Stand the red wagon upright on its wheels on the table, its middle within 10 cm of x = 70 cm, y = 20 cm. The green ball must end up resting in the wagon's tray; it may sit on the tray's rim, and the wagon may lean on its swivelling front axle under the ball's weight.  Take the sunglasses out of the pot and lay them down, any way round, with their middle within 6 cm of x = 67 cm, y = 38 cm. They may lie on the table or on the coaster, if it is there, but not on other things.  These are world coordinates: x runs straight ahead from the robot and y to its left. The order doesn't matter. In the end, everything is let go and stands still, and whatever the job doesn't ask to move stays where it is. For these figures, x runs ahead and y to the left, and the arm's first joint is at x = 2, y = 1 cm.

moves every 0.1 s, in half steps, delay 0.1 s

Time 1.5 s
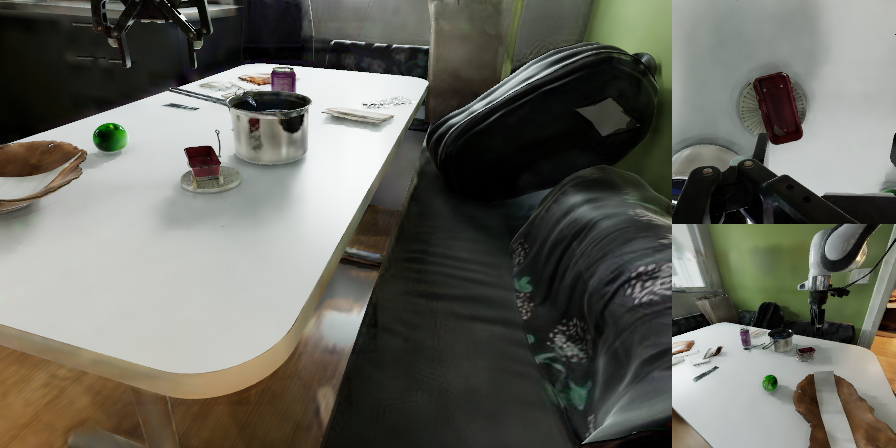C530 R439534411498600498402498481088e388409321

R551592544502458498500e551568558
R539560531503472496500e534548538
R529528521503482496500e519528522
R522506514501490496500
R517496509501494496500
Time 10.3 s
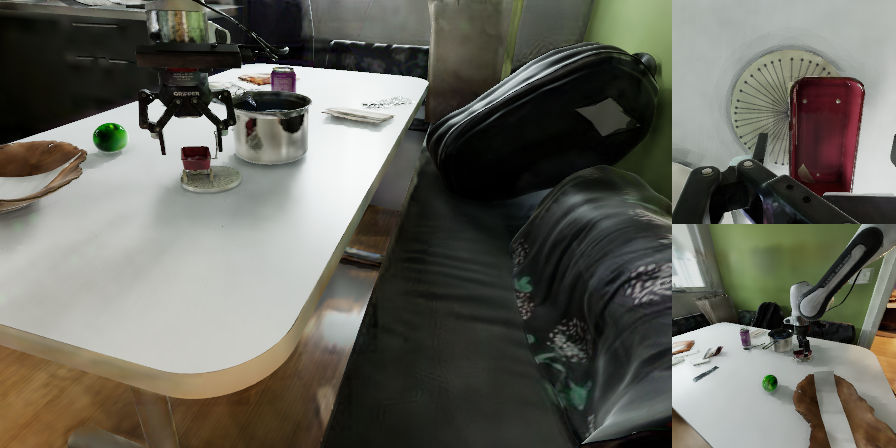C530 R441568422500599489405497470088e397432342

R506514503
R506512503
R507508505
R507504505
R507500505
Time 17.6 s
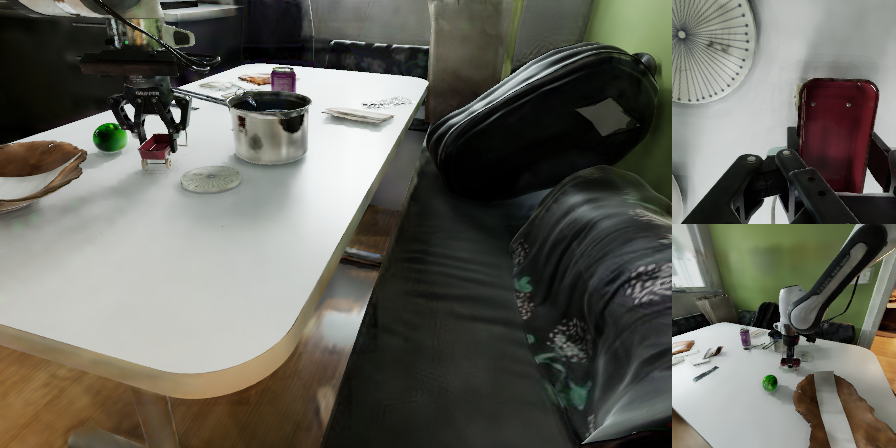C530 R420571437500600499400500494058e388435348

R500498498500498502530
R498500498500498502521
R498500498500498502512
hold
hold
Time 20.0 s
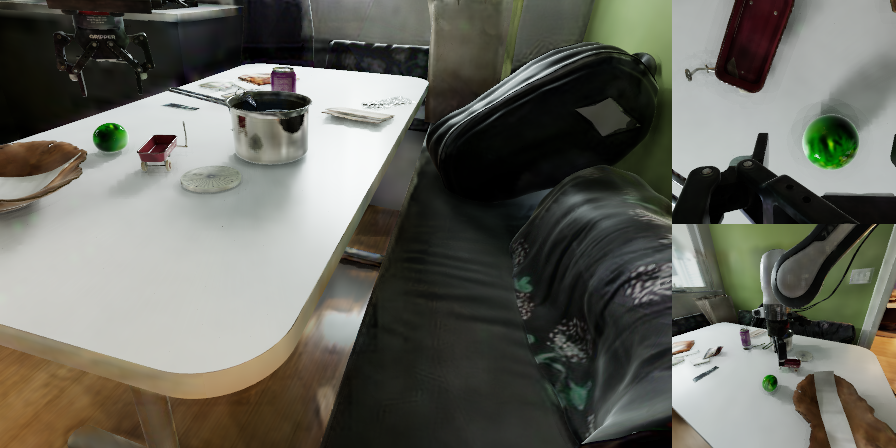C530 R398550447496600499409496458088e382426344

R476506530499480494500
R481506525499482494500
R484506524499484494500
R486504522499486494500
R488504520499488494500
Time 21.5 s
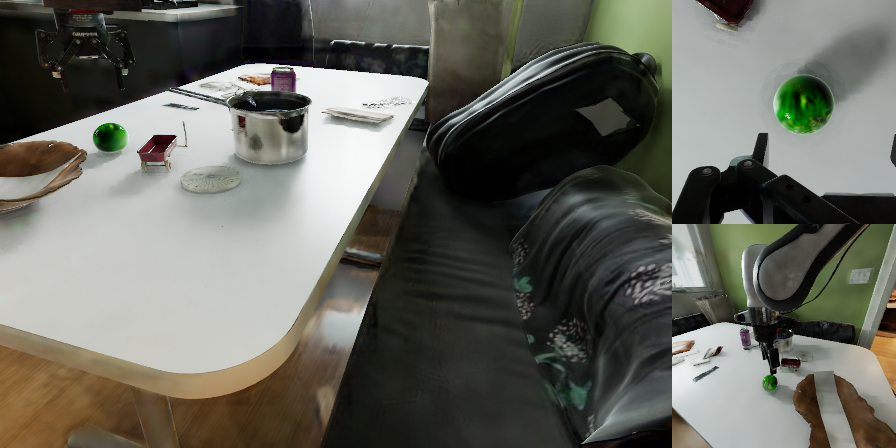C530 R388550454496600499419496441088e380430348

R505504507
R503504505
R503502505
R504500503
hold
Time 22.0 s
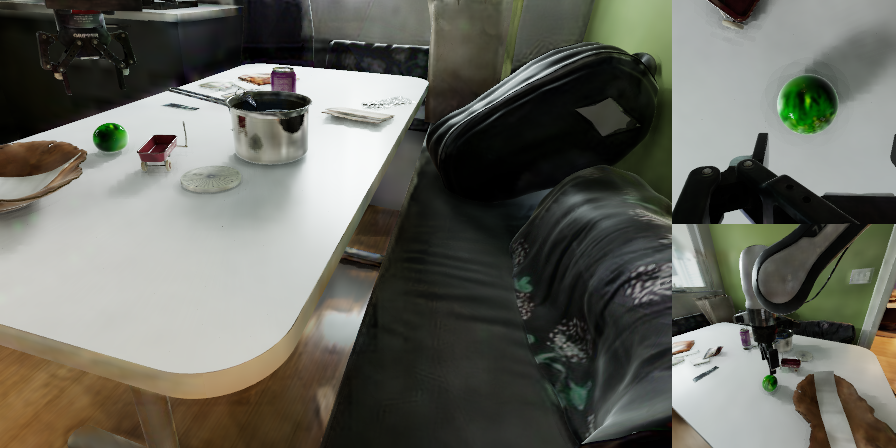C530 R388550454498600499420498440088e380431348

hold
hold
hold
hold
hold
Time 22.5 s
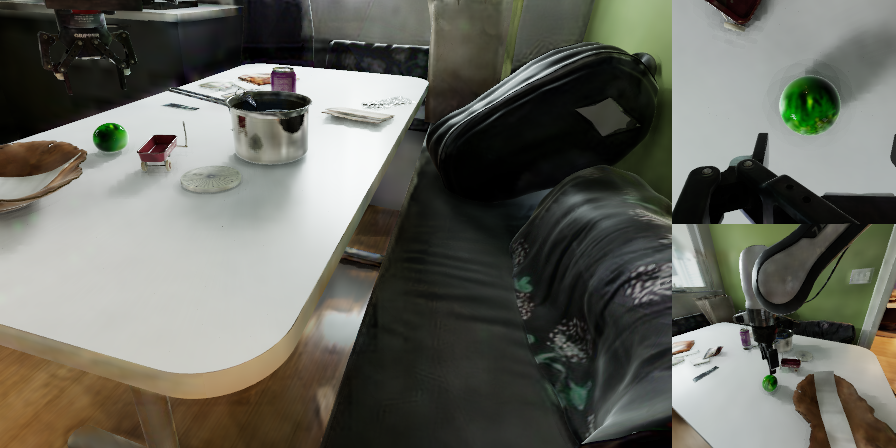C530 R389551455499600499419498441088e380431349

R500522502
R500544502
R500562500
R500574500
R500568502
R499558504
R501548506
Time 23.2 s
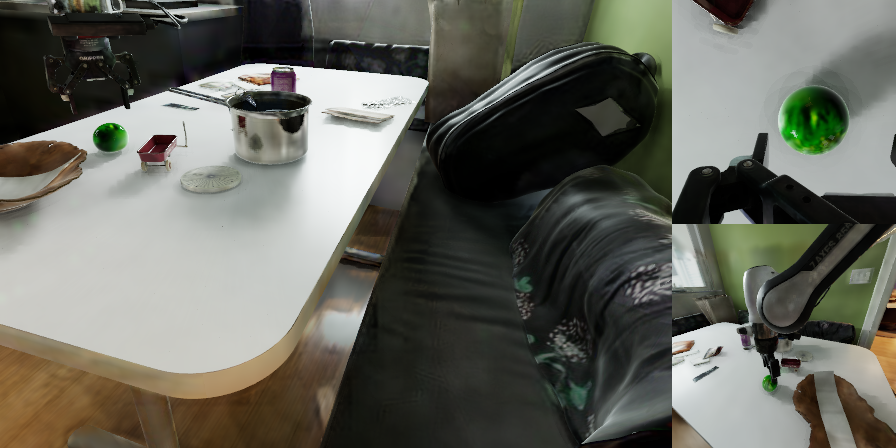C530 R389562454499600499419498441088e380436351

R501542508
R501530508
R501526506
R501524506
R501524506
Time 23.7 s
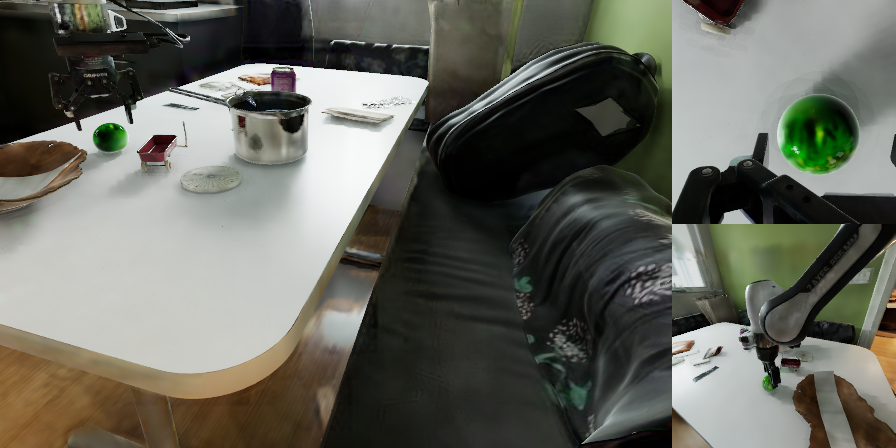C530 R389568454499600499420498441088e380439353

R501522506
R501522506
R501522506
R501520506
R499518504
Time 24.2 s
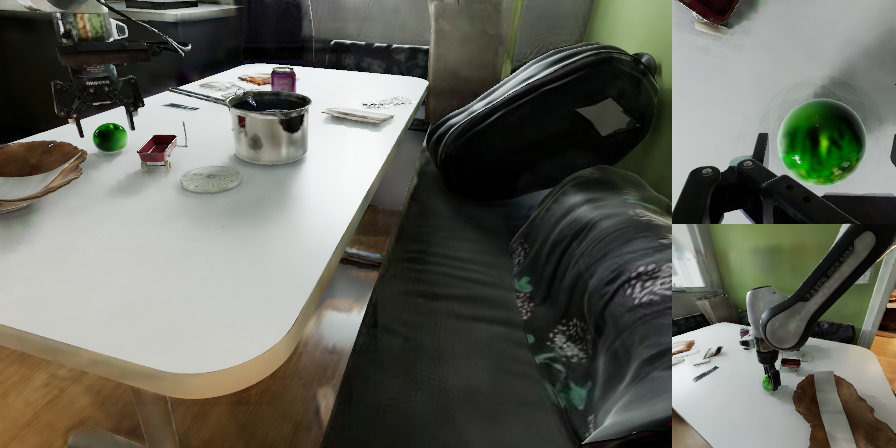C530 R389571454499600499420498441088e381442354

R499512504
R499508504
R501504504
R501504504
R501504504
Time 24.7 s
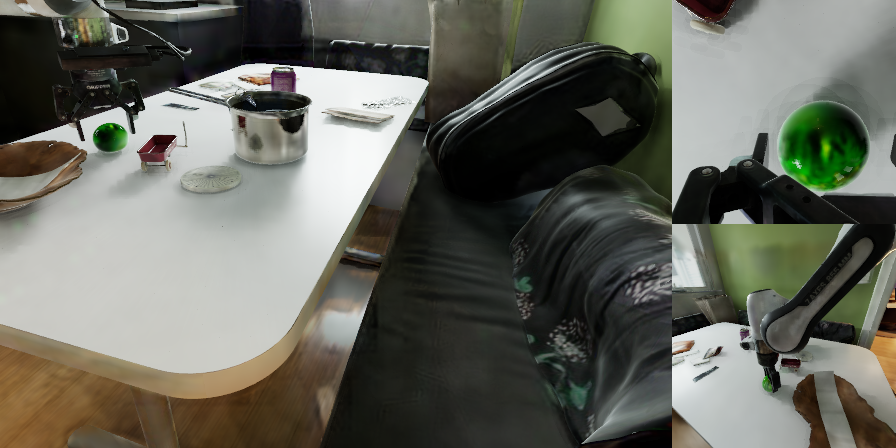C530 R389573454499600499420498441088e381443355

R502504502
hold
hold
hold
hold
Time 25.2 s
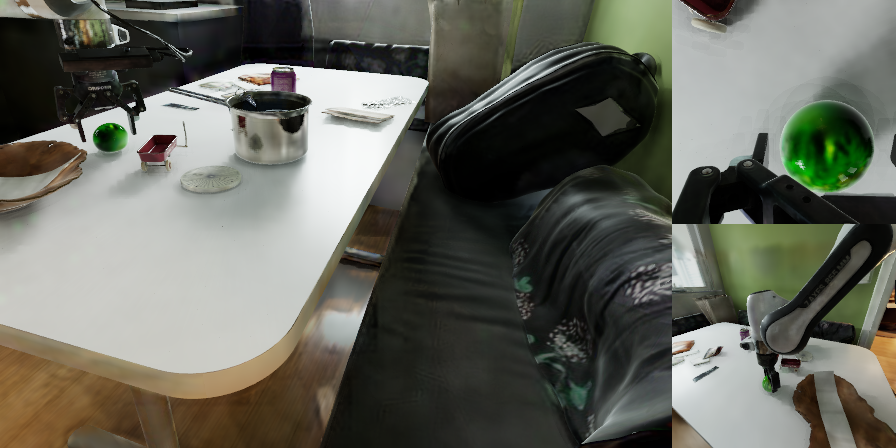C530 R389573455499600499419498441088e381443355

hold
R500498500498500500460
R500498500498500500460
R498500498498500500460
R498500498498500500460
R499500496498500500460
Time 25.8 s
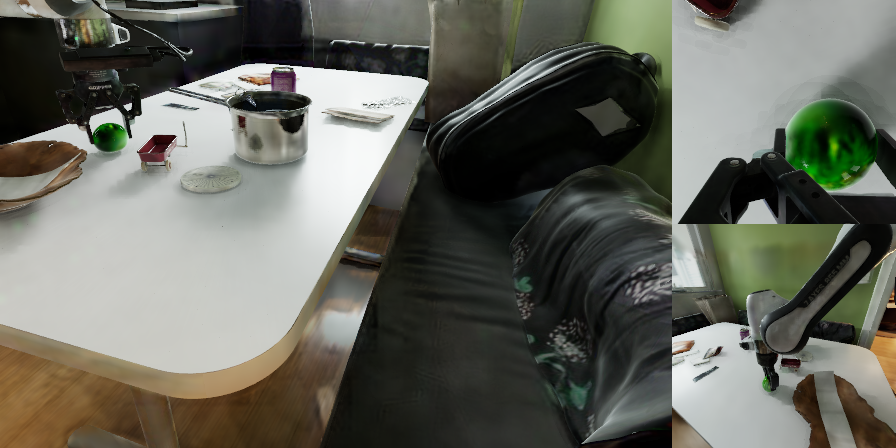C530 R389573455499600499419499441065e381443355

R499500496498500500460
R499500496498500500460
R499500496
hold
hold
hold
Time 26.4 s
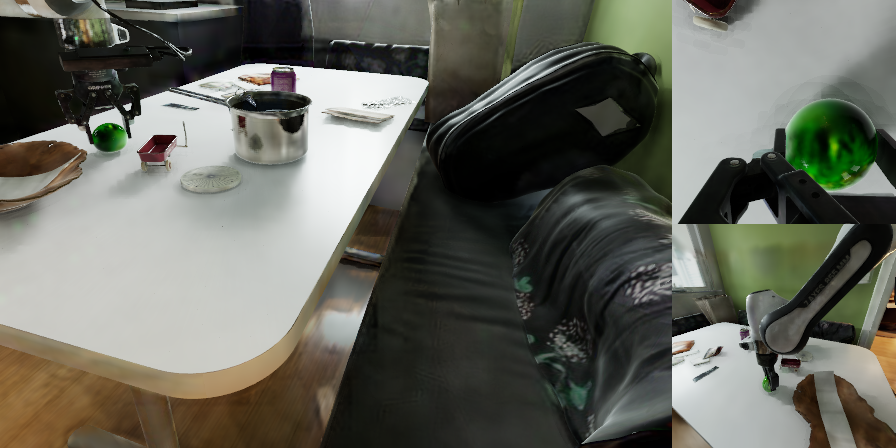C530 R389573455499600499419499441065e380443355

R503472496
R505442495
R530410481
R551384466
R570394447
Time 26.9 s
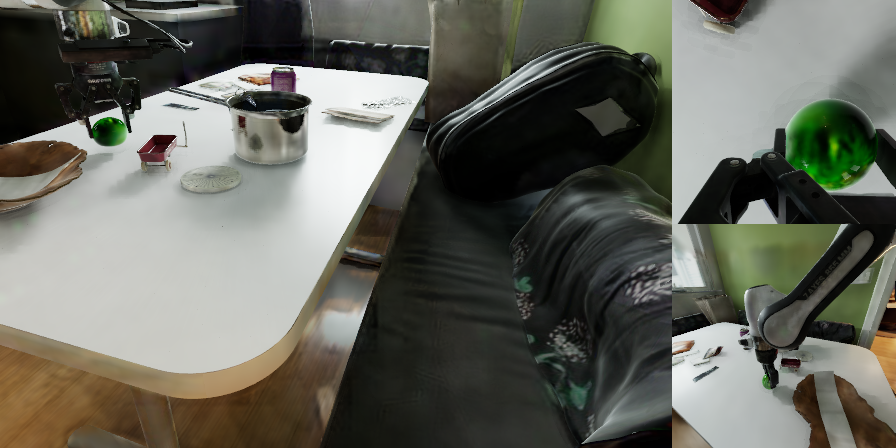C530 R391568455500600498419499441065e381441354

R577418430
R573442422
R567464420501496506490
R558474427501496506490
R550478438503496507490
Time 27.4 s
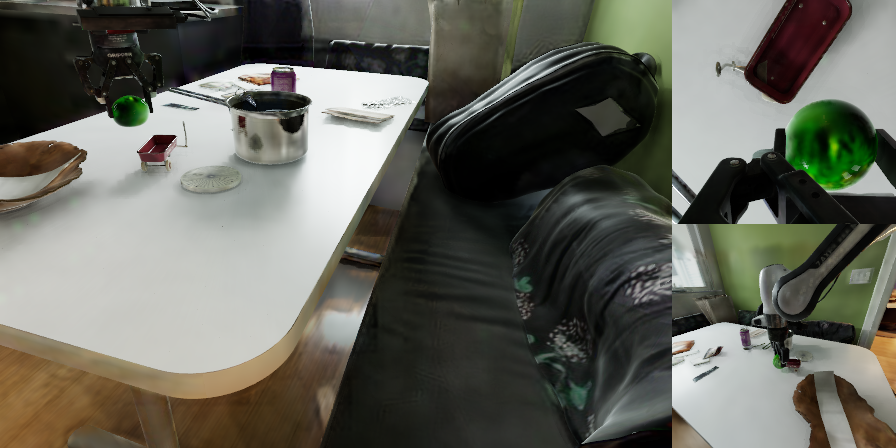C530 R407557446502600497418499443065e385431347

R537478450505496507490
R527482460507494505490
R520484469509494506490
R515486474509496506490
R510486477507496505490
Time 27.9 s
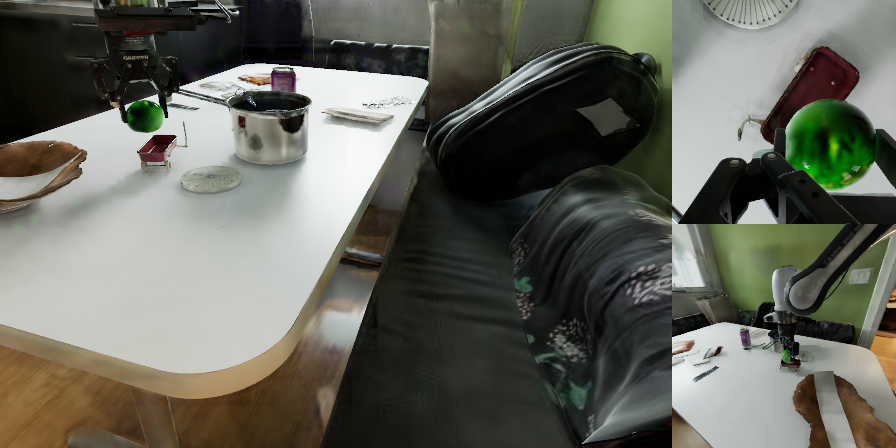C530 R416557438501600495418498442065e389428343

R509486481507496505490
R507486483509496504490
R507486485509496504490
R507486483509496504490
R507484485508496503490
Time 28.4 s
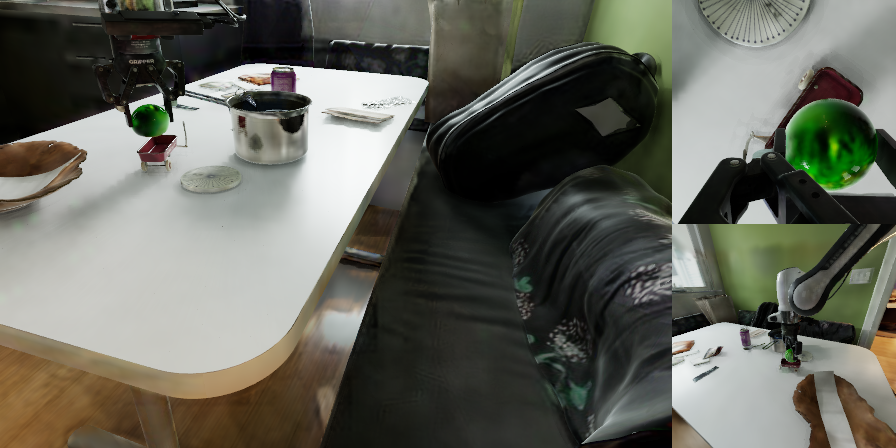C530 R419558436501600495418498442065e390428342

R504482489508496503490
R499480492508496503490
R495480493508496503490
R495482495508496503490
R495482495508496503490
R495482495508496503490
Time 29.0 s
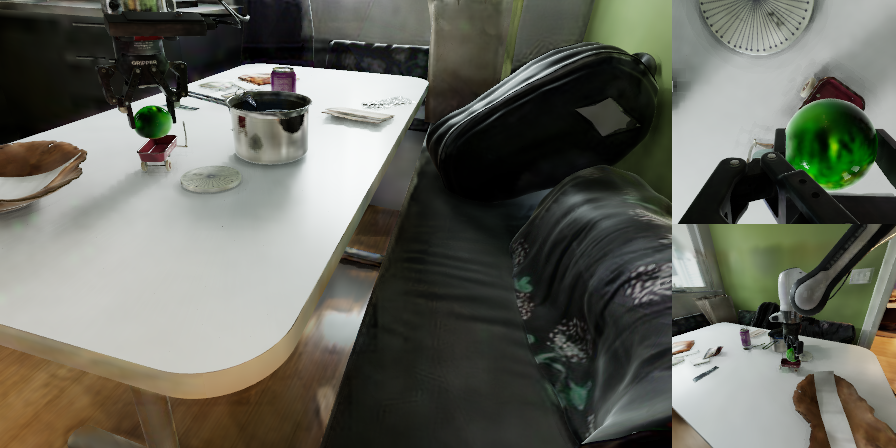C530 R421558435500600496419498442065e391427341

R495484493508498503490
R495488493506498503490
R495494495
R494498499
R495502503
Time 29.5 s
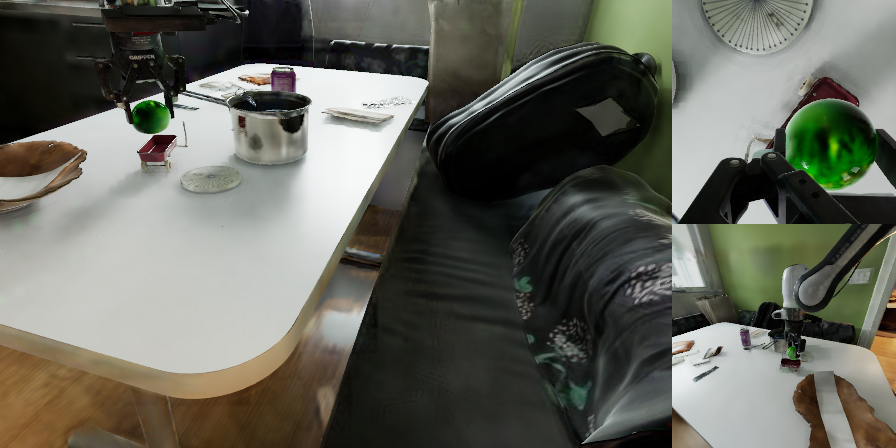C530 R421556434499600499419499441065e390425339

R497504506
R499504506
R501504504
R501504504
R503504505
R501504504
R501504504
R501504504
R501514506
R503522507
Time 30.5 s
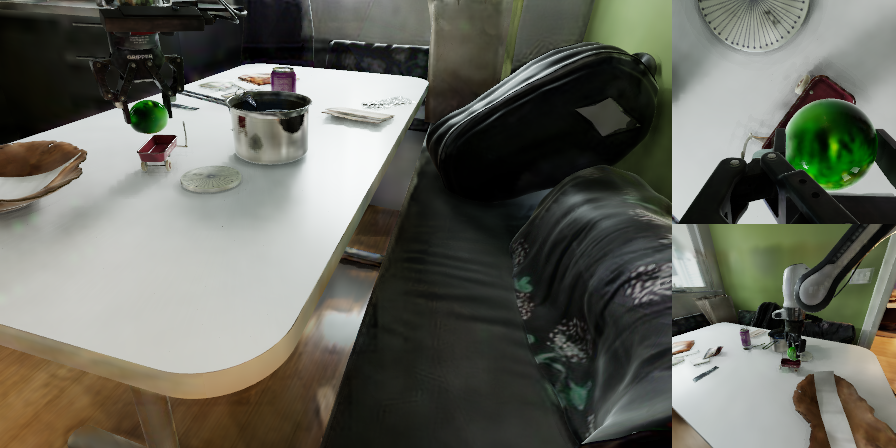C530 R420556434499600499420499441065e390424339

R503522507
R503524509
R505522509
R506520511
R506514511
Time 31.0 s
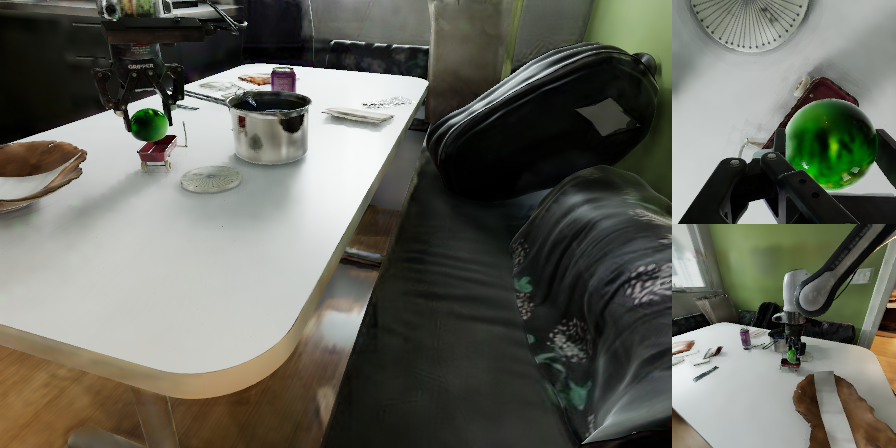C530 R419559434498600499420498441065e391426340

R506514509
R506516509
R507516507
R507516507
R507510507
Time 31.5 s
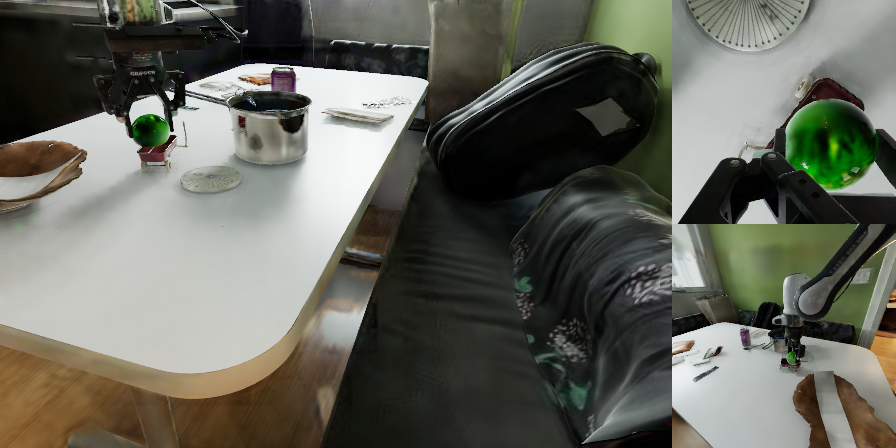C530 R419562434498600499419498441065e392428341

R507506505
R507504505
R507502505
R507502505
R507502505
R506502503
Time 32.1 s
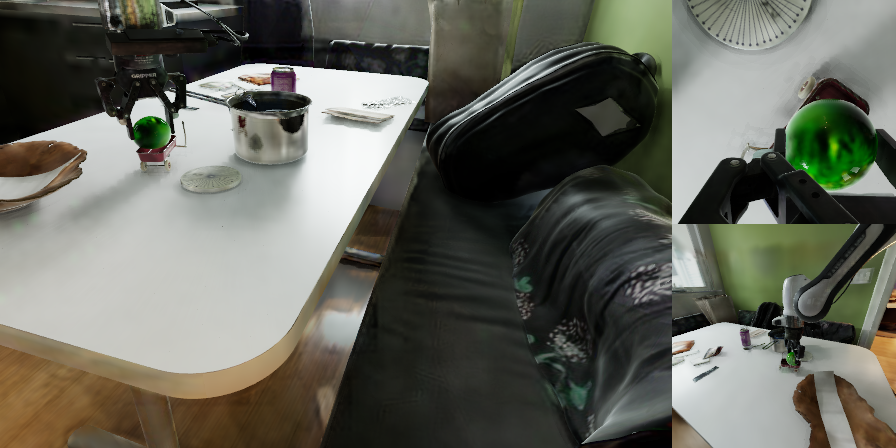C530 R419563435498600500419498441065e392429342

R504502501
R504500499
hold
hold
hold
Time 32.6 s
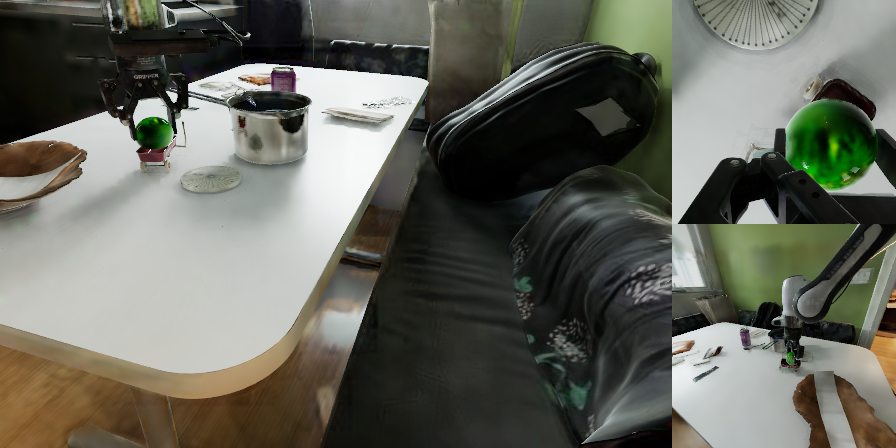C530 R420563435499600500420499440065e392429342

hold
hold
hold
R498500498498502500523
R498498498498502500523
R498498498498502500523
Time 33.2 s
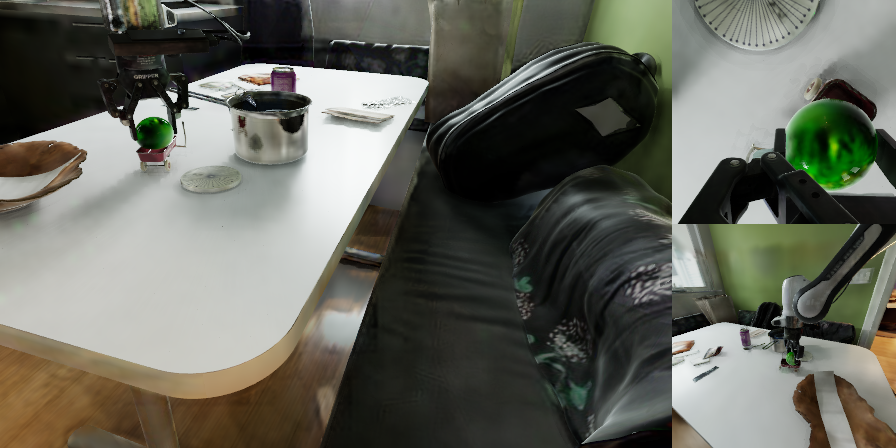C530 R420563435499600499420499441069e392429342

R499500496498500502515
R499500496498500502506
hold
hold
hold
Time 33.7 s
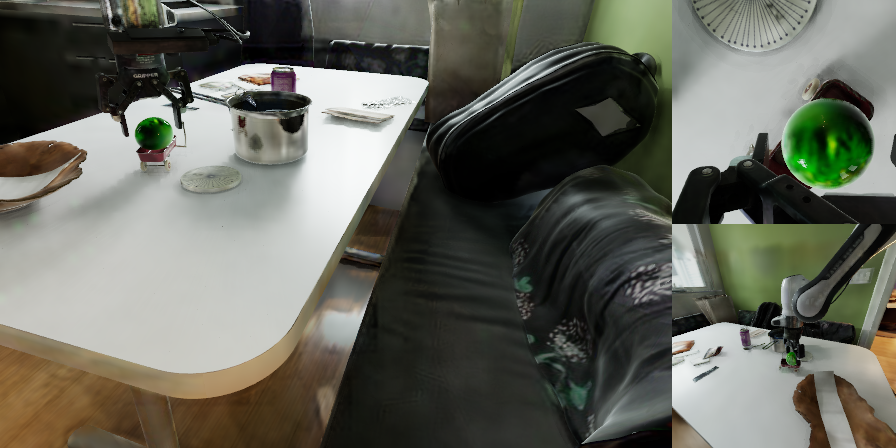C530 R420563435499600498419498441088e392429342

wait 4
R500472500
R500444500
R506404501
R508374501
R511366504502500502460
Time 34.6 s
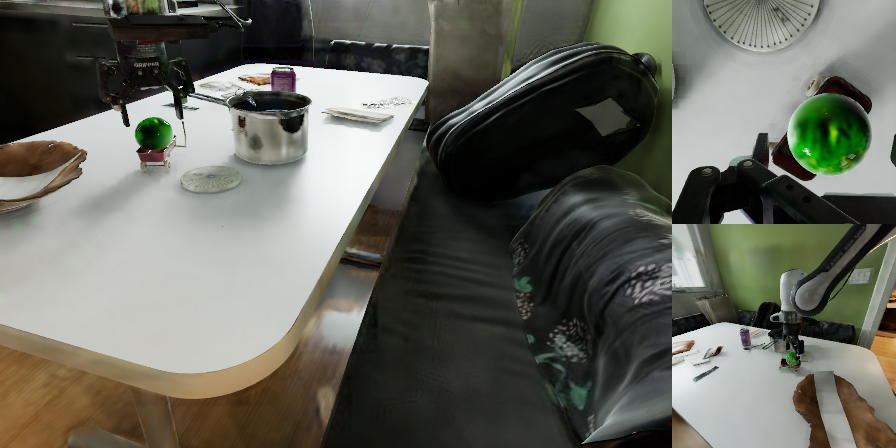C530 R422557436500600498419498441088e391427341

R511372504504498503460
R506414501503498505460
R498456498501498504460
R491488494501496506460
R489502496501496506470
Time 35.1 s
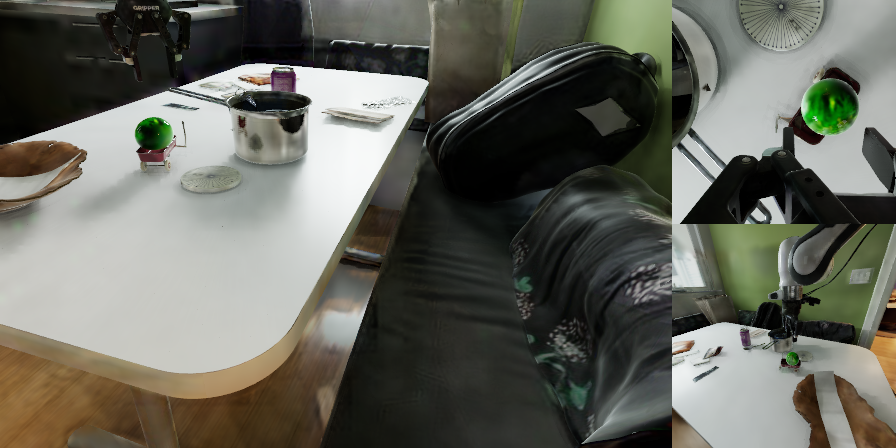C530 R425538437501600498419500442050e389420336

R488504498501496506480
R490502498501498504490
R492502499
R494502499
R496502497
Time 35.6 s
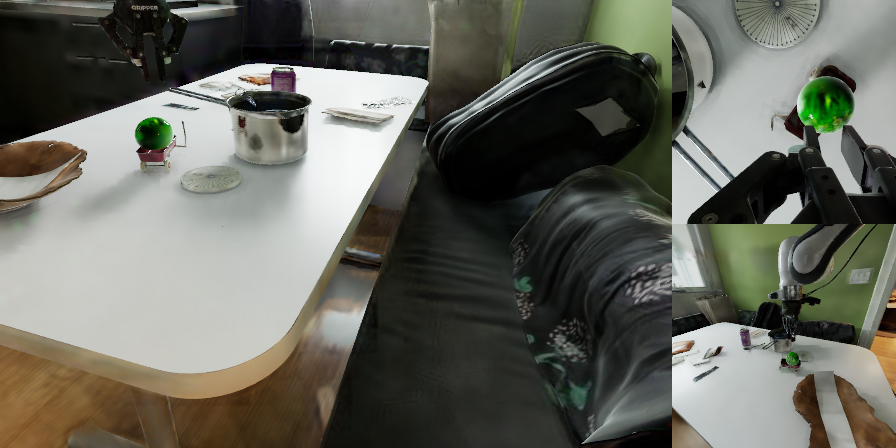C530 R424538437499600498419498441024e389420335

hold
hold
hold
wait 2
R503500505502496500500e500500500
R510500510500488498500e501506504
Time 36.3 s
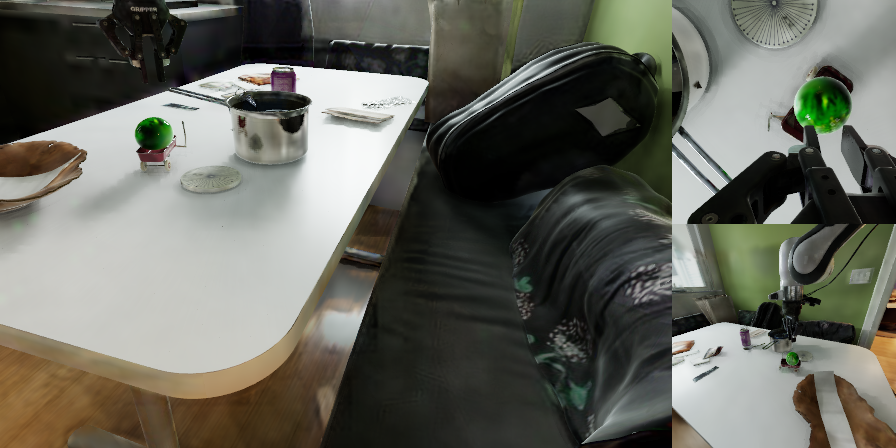C530 R424538436499600498419498441024e389420335

R522502516499478494500e504514513
R536504527497466491500e506526523
R554506538495452485500e510542536
R571512545489440482500e512556547
R582516551484432477500e510570557
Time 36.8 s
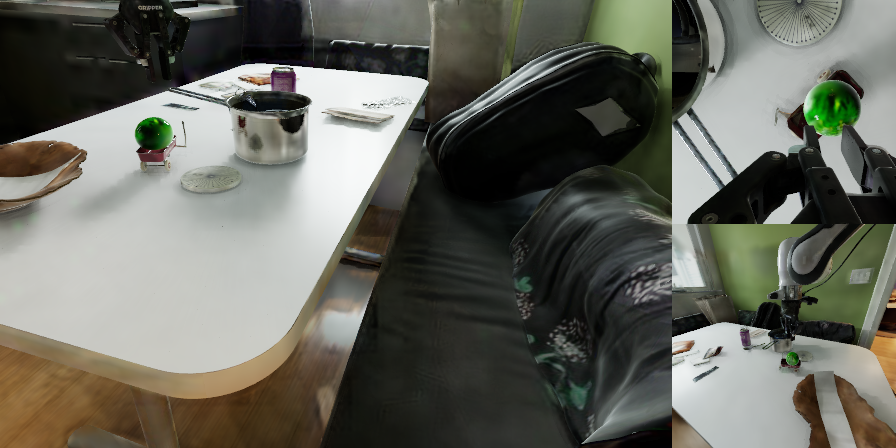C530 R427538438502600498432500427024e390421337

R588518554478426474500e509582565
R593516557474420473500e506590568
R595514558472418473500e502596567
R598510556469418470500e498600567
R596506554467420470500e495602564
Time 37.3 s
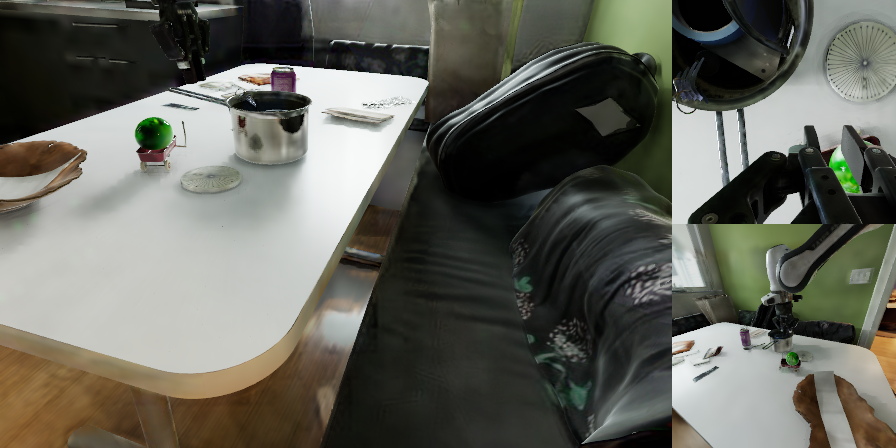C530 R443540446519598491481495402024e392433345

R591502549465424469500e491604559
R583498545462430471500e490604555
R574494542462436471500e489600551
R564490538466444474500e486594544
R555488534470454476500e485584538
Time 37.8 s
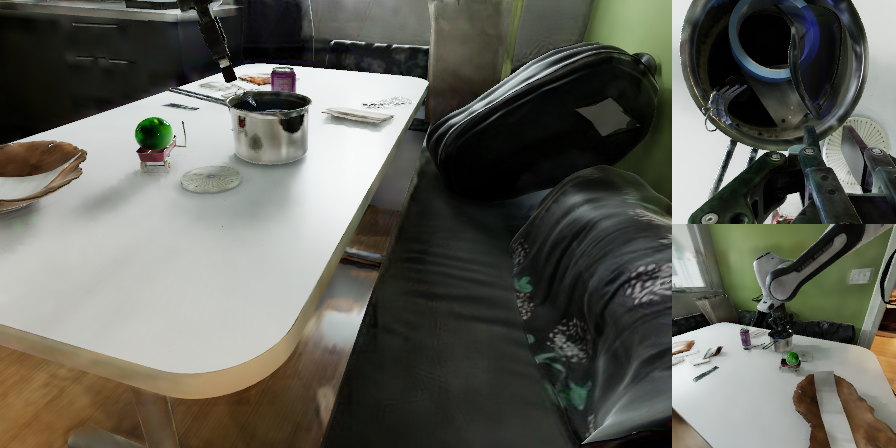C530 R456539452538591485524475406024e391445352

R544486528475464479500e486574532
R533488522481476482500e490560525
R522490516488486486500e491546519
R516492513492494488500
R513492508494498489500
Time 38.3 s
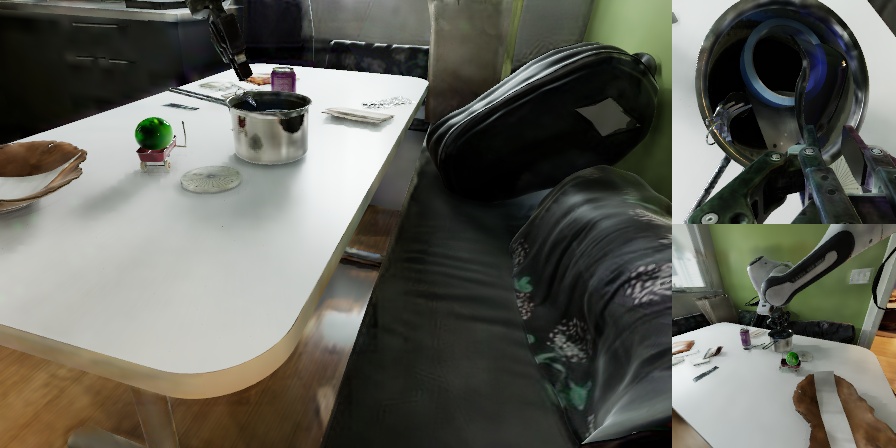C530 R460539455545588483536465414024e390452355

R511492508496500489500
R509494508495500491500
R505496507497500491500
R503498505
R504498503
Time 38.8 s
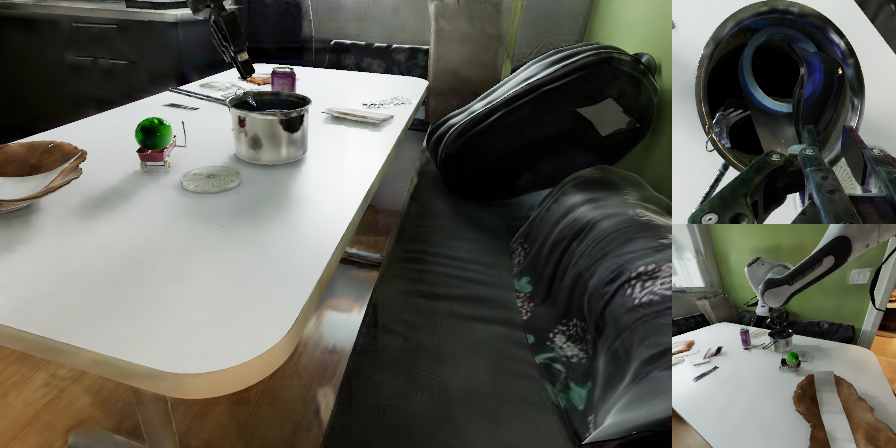C530 R461538456549585482536462415024e390455356

hold
hold
hold
hold
hold
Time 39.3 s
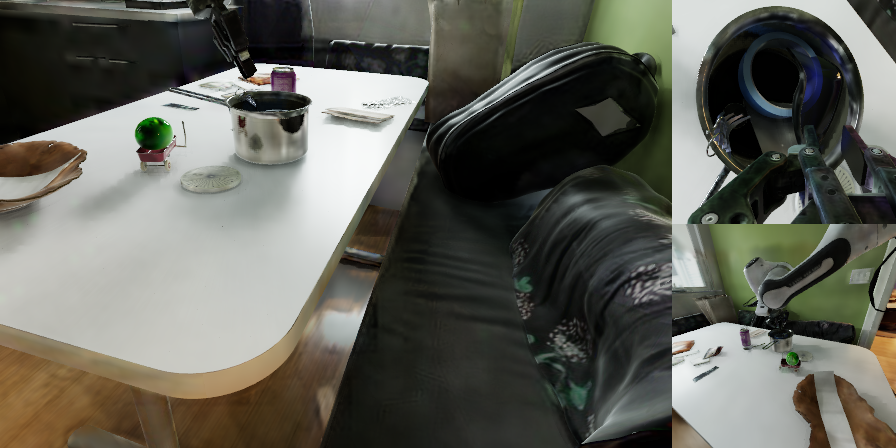C530 R462537456550585482536461415024e389456357

hold
hold
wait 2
R501522496495492503500
R505544497489484504500
R509564495485476505500
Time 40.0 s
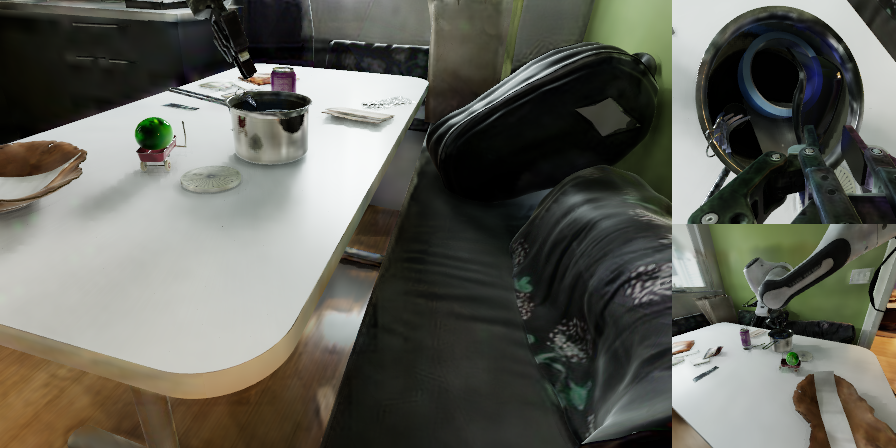C530 R462539455549585481536460416024e389457357

R510570500485472505500
R511556506489476504500
R512542512493480503500
R511532516497482504500
R511524518500486502500
